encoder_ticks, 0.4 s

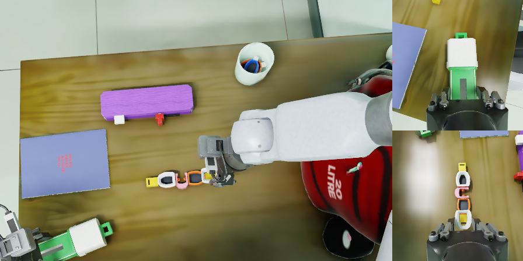R joints -123 -75 65 112 90 -22 -14, 356 -11 52, 0 27 -96, 100 -1 0, 36. L joints 12 18 58 -123 -27 15 38, 218 356 27, 9 -30 -95, -95 -30 1, 56. Camera 121 43 1229, 28 -2 -96, -9 -100 0
652,1200,2783,3317,3074,1793,1888,36,2185,2251,2712,650,1746,2223,2483,56

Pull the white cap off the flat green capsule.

598,1172,2825,3281,3093,1774,1918,0,2185,2251,2712,650,1746,2223,2483,15
